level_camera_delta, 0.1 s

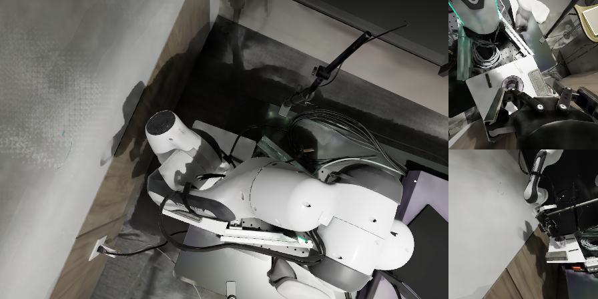R -68 1359 -57, 19 86 -48, -70 -23 -68, 88. Camera 1545, 0 100 5, 100 0 0

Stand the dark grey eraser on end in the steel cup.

R495499480520486516499
